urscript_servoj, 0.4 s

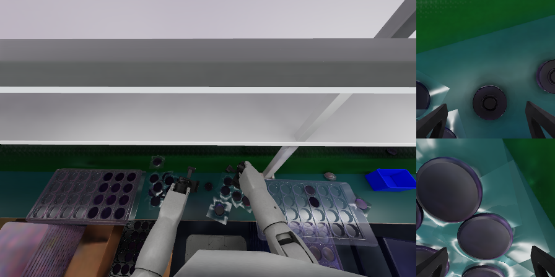R joints -7 0 12 60 67 -42 59, 485 -133 38, 0 -1 -100, 82 -57 1, 84. L joints -12 9 -10 -85 0 47 7, 450 182 88, 42 -11 -90, -26 -97 -1, 79. Torso joints -30. Base. Camera 164 59 1012, 56 2 -83, 2 -100 -1
servoj([-0.1262, -0.0073, 0.2178, 1.0517, 1.1638, -0.7384, 1.0220]) # right
rq_move(17) # right
servoj([-0.2019, 0.1586, -0.1805, -1.4877, -0.0065, 0.8121, 0.1232]) # left
rq_move(31) # left
set_torso([-0.030])
set_base([0.000, 0.000, 0.0000])

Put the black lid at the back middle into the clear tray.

servoj([-0.1262, -0.0030, 0.2134, 1.0376, 1.1572, -0.7317, 1.0090]) # right
